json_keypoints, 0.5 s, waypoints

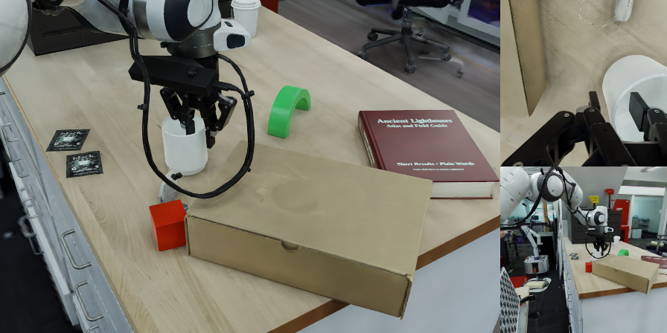R 667 308 71, 0 0 -100, -41 91 -1, 35. Camera 196 -361 590, 54 61 -58, 75 -66 0
{"arm": {"points": [667.0, 308.0, 191.1, 678.8, 282.2, 71.3, 656.1, 332.8, 71.0]}}

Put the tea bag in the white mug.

{"arm": {"points": [662.8, 306.3, 215.6, 673.7, 280.1, 95.7, 651.1, 330.8, 95.5]}}
